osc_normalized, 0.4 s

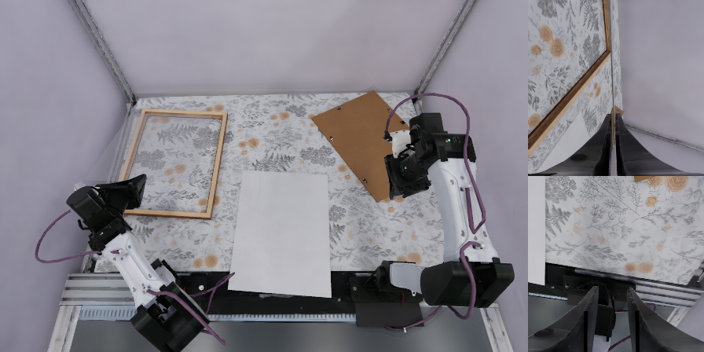R 206 -312 219, 24 6 -97, 20 -98 -1, 28. L 262 383 197, 92 5 -39, 39 -5 92, 2. Camera -158 19 959, 49 2 -87, 1 -100 -2

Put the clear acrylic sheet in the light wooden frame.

[0.000, 0.000, 0.000, 0.001, 0.000, -0.003, 0.35, 0.002, -0.006, -0.002, 0.000, -0.001, -0.008, 1.00]
